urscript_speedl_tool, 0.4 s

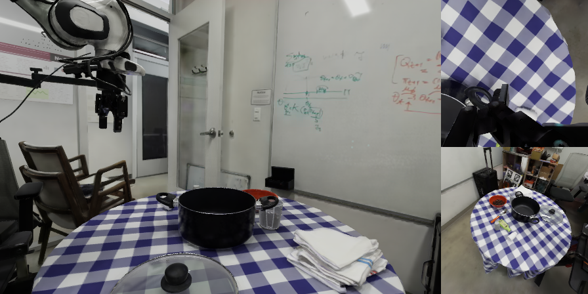R -326 23 635, -9 100 3, -80 -9 60, 79. Camera 338, 0 10 99, 100 -3 0

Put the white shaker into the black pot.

speedl(in_tool([-0.094, 0.001, 0.085, 0.04, -0.01, -0.45]), a=5)
rq_move(16)
